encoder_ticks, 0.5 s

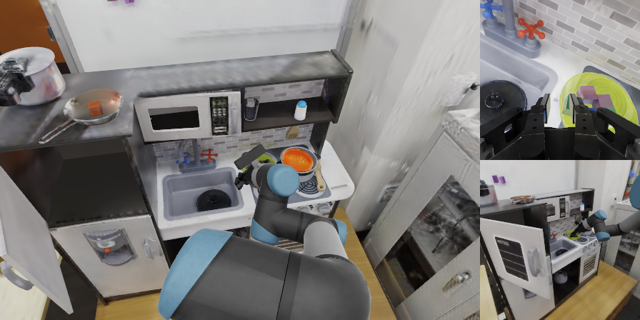R joints -211 -48 92 -173 -61 -48, 799 -187 62, 73 12 -68, 36 -90 22, 26. Camera 160 -1 815, 67 -17 -72, -24 -97 1
-354,1497,3097,77,1352,1502,26

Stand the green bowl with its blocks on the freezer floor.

-351,1512,3087,70,1350,1504,18
